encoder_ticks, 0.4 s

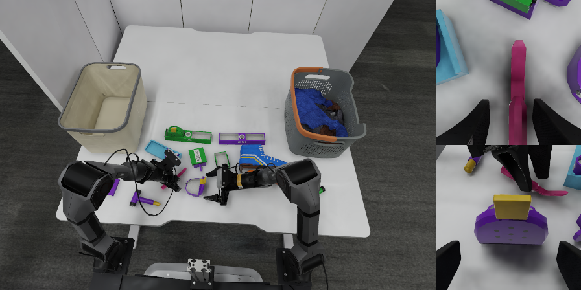R joints 25 123 -46 -75 -52 19, 259 6 39, 1 87 -50, 100 -1 0, 90. L joints -20 104 -37 -76 9 95, 300 150 21, 32 -29 -90, -70 -72 -2, 38. Camera -98 -29 973, 51 1 -86, 5 -100 2
2333,3448,1523,1197,1458,2261,90,1817,3237,1629,1186,2154,3133,38

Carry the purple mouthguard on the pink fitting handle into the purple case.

2333,3448,1523,1197,1458,2261,90,1816,3247,1624,1216,2167,3108,38
